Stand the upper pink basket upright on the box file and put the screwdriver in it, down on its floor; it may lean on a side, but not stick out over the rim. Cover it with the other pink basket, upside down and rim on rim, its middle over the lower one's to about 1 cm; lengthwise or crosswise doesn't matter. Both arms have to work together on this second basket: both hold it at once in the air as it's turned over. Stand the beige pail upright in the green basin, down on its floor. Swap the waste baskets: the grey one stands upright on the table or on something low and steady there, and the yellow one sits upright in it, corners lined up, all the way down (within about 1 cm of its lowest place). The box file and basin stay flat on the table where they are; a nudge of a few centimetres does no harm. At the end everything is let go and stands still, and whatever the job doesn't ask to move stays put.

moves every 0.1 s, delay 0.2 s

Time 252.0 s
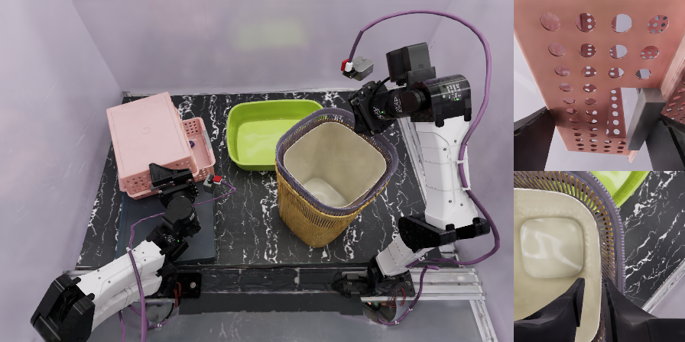C559 R555645372469579552577488563019 L426682366465504594500600496081

L510496504502505499490
L507497503501504500490
L503499502
hold
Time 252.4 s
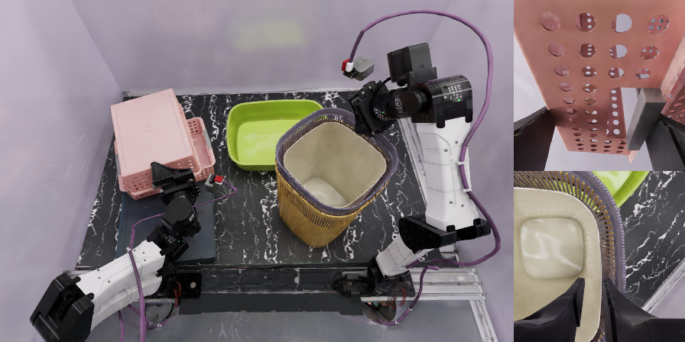C559 R555645371469579552577488563019 L428681367469502595502600499081

hold
hold
hold
hold
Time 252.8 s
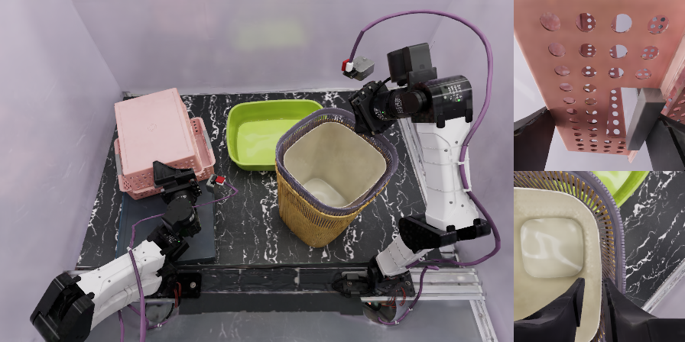C559 R555645371469579552577488563019 L429681367471502596501600499081

hold
L499502500500499499490
L499504499500499498490
L499509499
L498515498501500497490
L497520498501500497490
L497522498
L500517500500500497490
L500512500501500497490
L500507500501500497490
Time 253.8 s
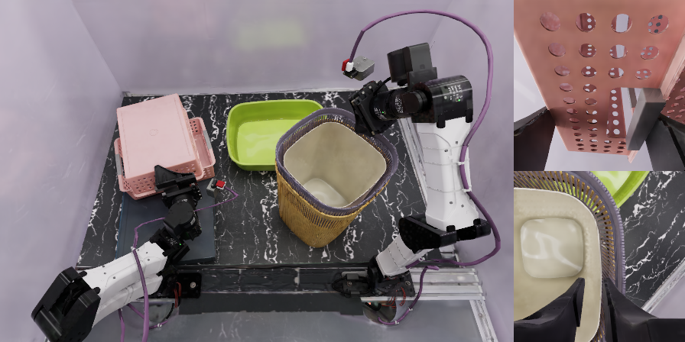C559 R555645371469579553577488563019 L429687367471503596500600497081

L499505499501500497490
L499503499501500497490
L499503499501500497490
L500504499501500497490
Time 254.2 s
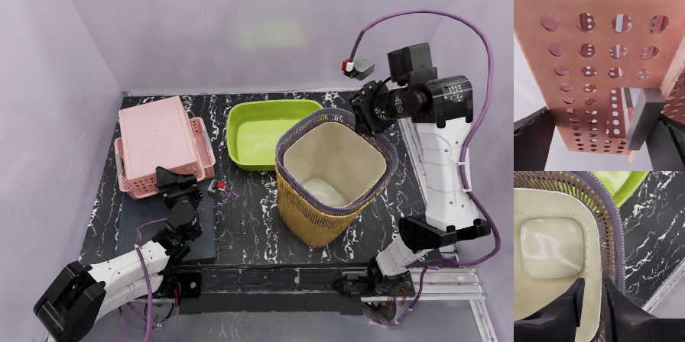C559 R555644371469579553577488563019 L429688367471503596500600497081

L500505499502500497490
L499506499
L499508500
L499506500
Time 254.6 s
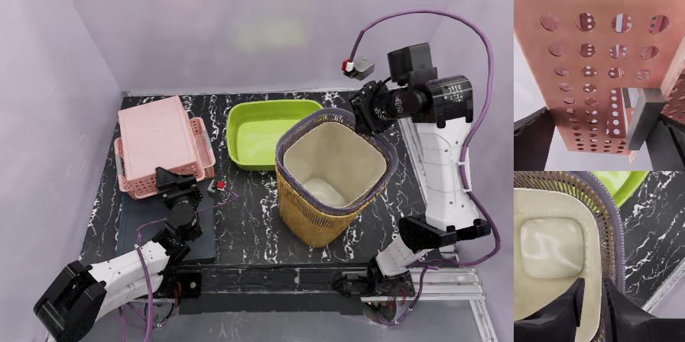C559 R555644371469579553577488563019 L429689367471503596502600498081

L500504500500500499490
L500504499
L500504499
L500505500498500501514
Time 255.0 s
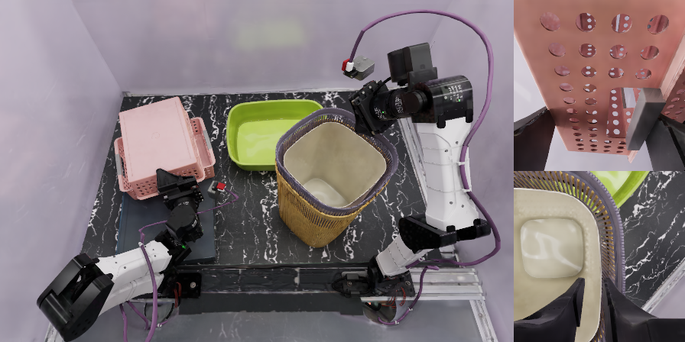C559 R555644371469579553577488563019 L429690367471502596503600499081

L499505500498500501511
L499505500498500501511
L500505499
L500506500
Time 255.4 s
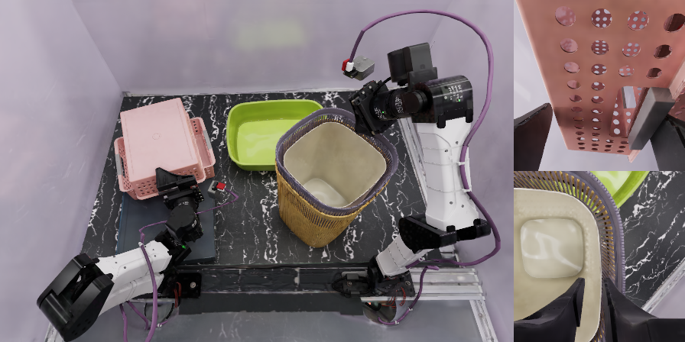C559 R555644371469579553577488563019 L429690367471502596504600499091

L500506500497500502500
L499505500498500502500
L500503500
L500503500
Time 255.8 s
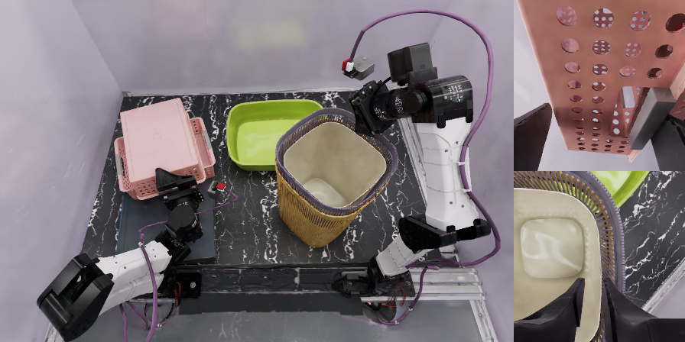C559 R555644371469579553577488563019 L429691367471502596504600499091

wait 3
R500503503
R499505505501499500500 L500500500501499501500
R499513508500499500500 L500501500501499502500
R500523509498498499500 L500502500
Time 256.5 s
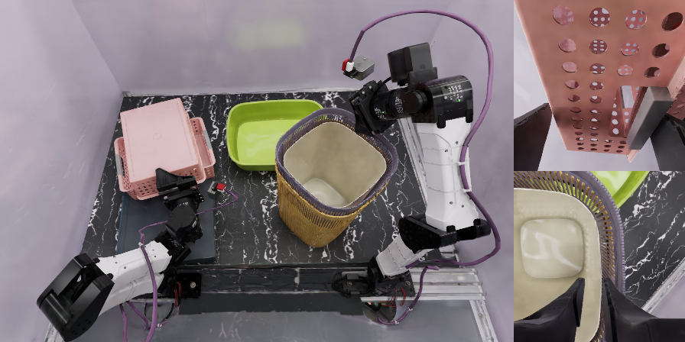C559 R555644371469579553577488563019 L429691367471502596504600499091

R501527509498498498500 L499499499
R500525510 L499498499502500499500
R500522508 L499498498
R501519507501499500500 L499498499
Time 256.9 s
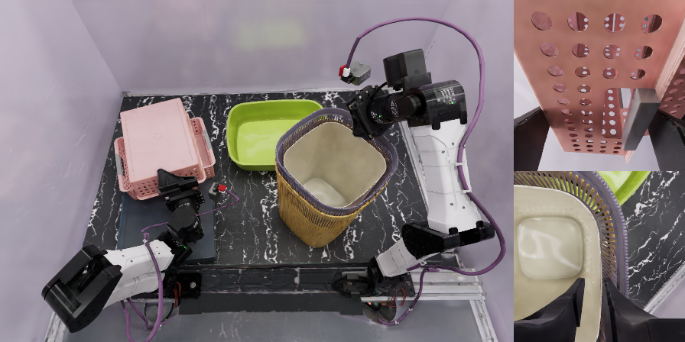C559 R555650372469580551576488564019 L429693367471502596501600498092

R501518506
R501517506 L499500499
R501517505499500500500 L500499497500499500500
R501518504 L500500496
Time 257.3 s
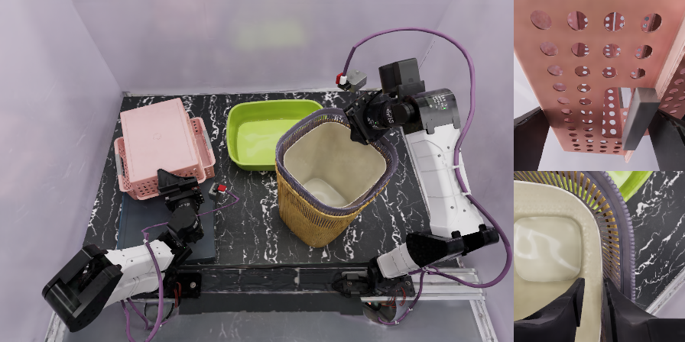C559 R555655373469580551575488565019 L429693367471502596501600498092

R501515503 L503500493500498500500
R501514501 L505501490
R502512502 L507500487499497500500
R502513501497500499500 L506500486500496500500
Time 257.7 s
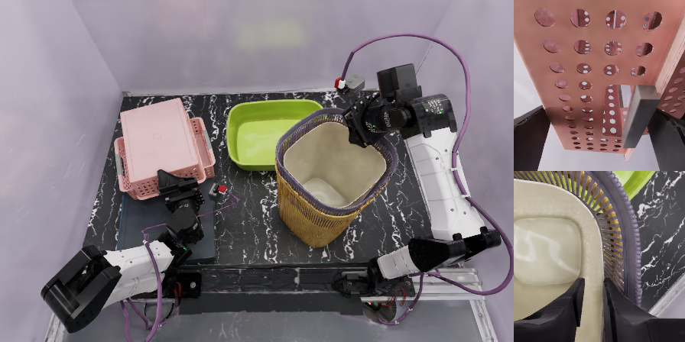C559 R555657373468579552575487565019 L430693366472502596501600498092

R502512501496500499500 L505500484500495500500
R502512501496500499500 L505500482499494500500
R502512501496500499482 L505499479500494500500
R502512501496500499482 L505499477500494500500
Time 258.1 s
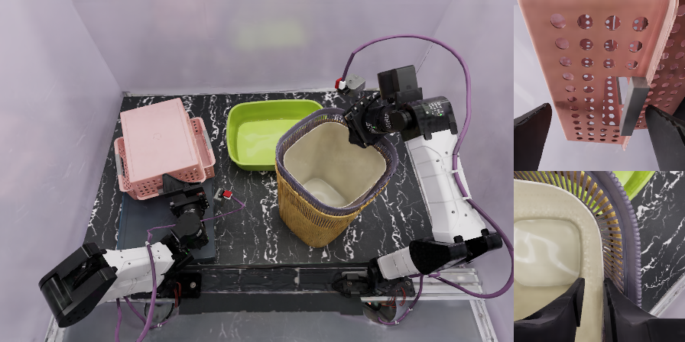C559 R555657373468579553575487565019 L434692362473502596501600498092

R501513499495500500489 L506501478499495501500
R498513496494499500500 L505501479499496502500
R497512493491498503500 L502495485498497504500
R496510491489498505500 L500489492497497506500
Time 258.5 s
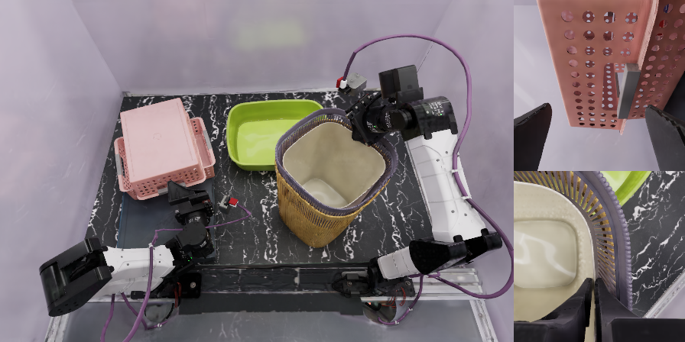C559 R556658374469578554576486564004 L438692357473502596501600498092

R497505491485498509497 L498473496497497506500
R498500491482498512497 L500457498498497505500
R500491490484499511498 L503447499498498503500
R503483489490500508498 L504447500497499504500
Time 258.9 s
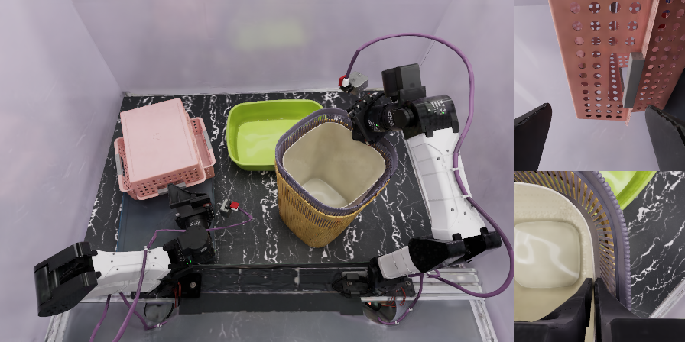C559 R556657374465579551576492565003 L438688354473502596500600498092

R505474489496500504499 L513450503496503502500
R505466488501500504500 L519452506498507497500
R502466489503500504500 L538460511497515486500
R500471491504499504500 L554469516496521478500
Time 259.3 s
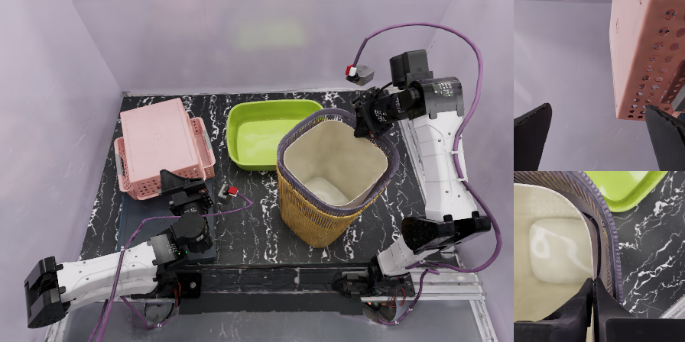C559 R557654374460581543576503565002 L440670354473502596506600499092

R498481493503499504500 L567474519492524473494
R497488495501499504500 L570479518488524470494
R496491495501499504500 L564483514485521471460
R496491496501499504500 L558486510484519471460
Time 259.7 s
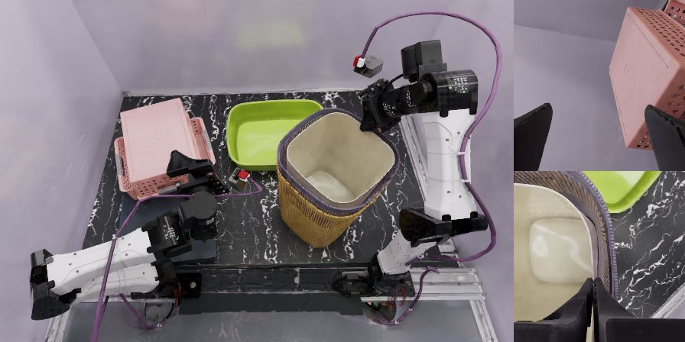C559 R558647373460579546576501565002 L454656359491507599526596495089

R495490497502499504500 L558487508480517471460
R495489497502499504500 L562486507477517470478
R495490498502499504500 L564481507475515468485
R496493498502500503500 L564482505473515467494
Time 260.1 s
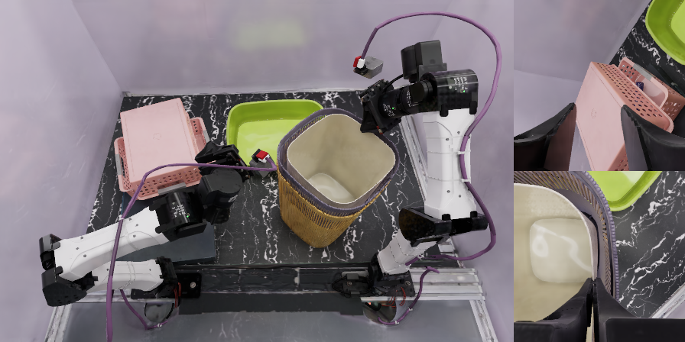C559 R558647373460580545576502565002 L473649363515521597547584474040

R498498499 L563482502471514468500
L564482500470514468500
L564482499470513468500
L563483497469513469500
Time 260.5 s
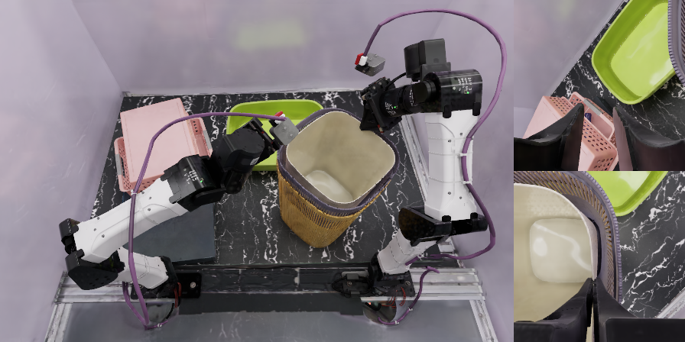C559 R557645372457578546575502566002 L493641368537534586564558450030

L560482498470513470500
L558479499472513470500
R500496500 L544482500478510476500
R500496500 L531484500485507481500
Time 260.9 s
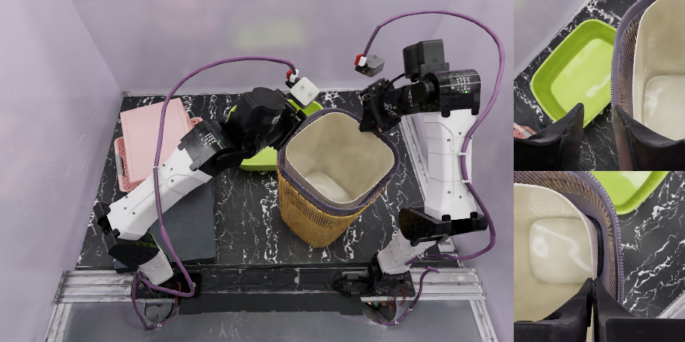C559 R557646372457578545576504565002 L513634371558540571569522431030

R500497501 L516489497490504488500
R500498501 L505491495494502493500
L500491496497500495500
L498491498499500497500
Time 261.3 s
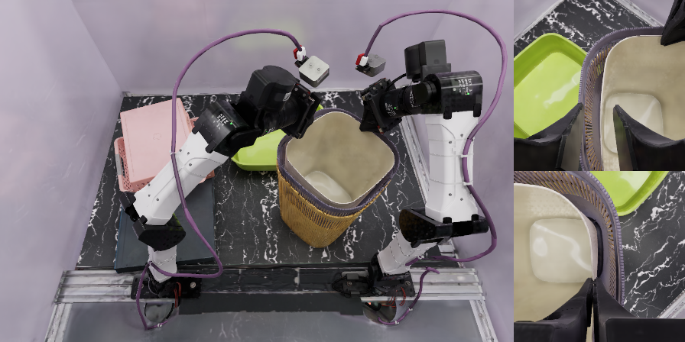C559 R557645372457577547576503565002 L523632373569540561566500425030

L497493500
L497493500
L498493501
L498496501
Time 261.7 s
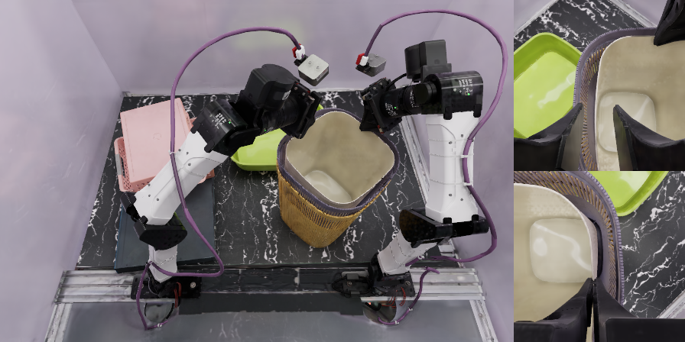C559 R557645372457577547576503565002 L523631372570540559565498424030

L499497500
hold
hold
hold
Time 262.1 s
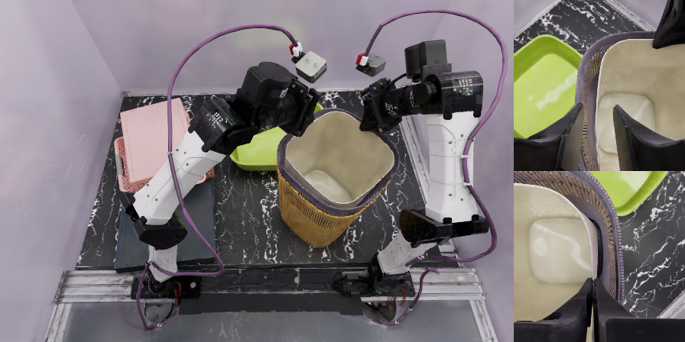C559 R557645372457577547576503565002 L522629372570539560566497425030

hold
L501501502502499499500
L502502503504499497500
L501510502505499497500
L498507500508499495500
L497500499509499494500
L498496500509499493500
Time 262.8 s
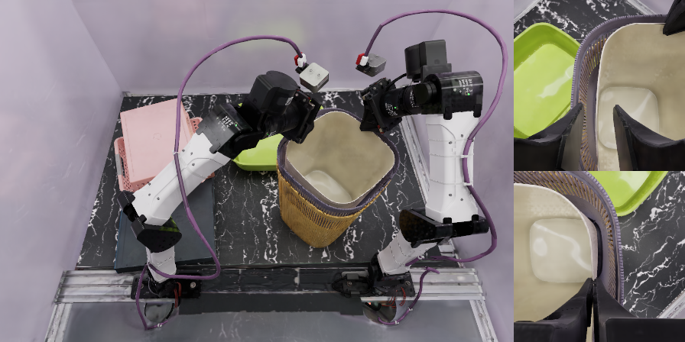C559 R557645372457577547576503565002 L523639373568544558566497425030

L501496502508500493500
L502503502507500495500
L502503501506500497500
L501498501506500497500
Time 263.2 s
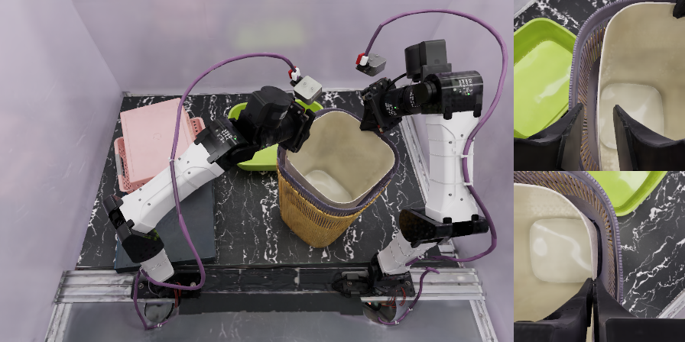C559 R557645372457577547576503565002 L521645372569542559566497425030

L499495500505500498500
L499496500504500500500
L498496500503500500500
L498497499503500501500
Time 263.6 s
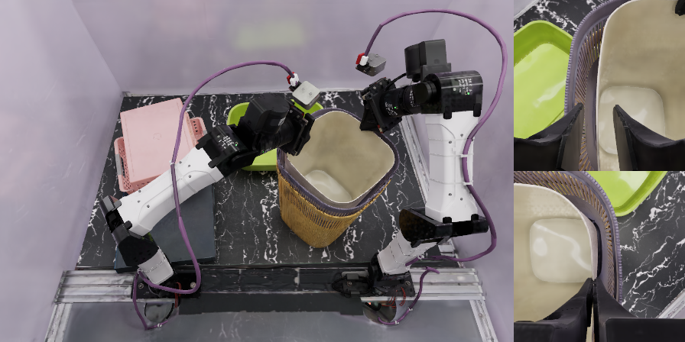C559 R557645372457577547576503565002 L522647372570539560566497425030

L498497499503500501470
L498497499503500501470
L498496500503500500481
L500494497
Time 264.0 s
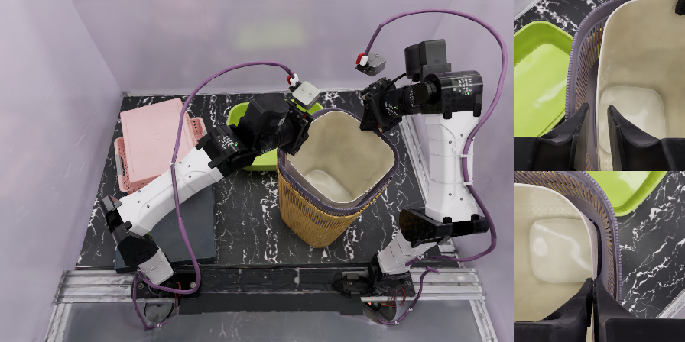C559 R557645372457577547576503565002 L522647373569539561567498426012

L500494498
L500494497
R501500501500499499521 L499494498
R501500501500499499521 L499494498
